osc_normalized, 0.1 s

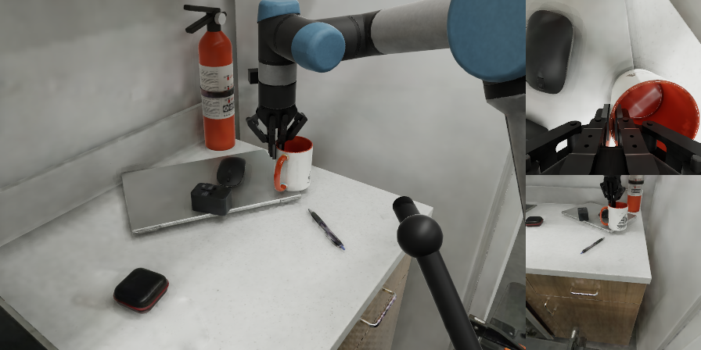R 675 -128 108, 0 0 -100, -63 -77 0, 5. Camera 165 543 549, 54 -67 -51, -78 -63 0

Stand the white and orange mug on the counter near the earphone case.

[-0.004, 0.013, 0.014, 0.000, 0.000, 0.000, 1.00]
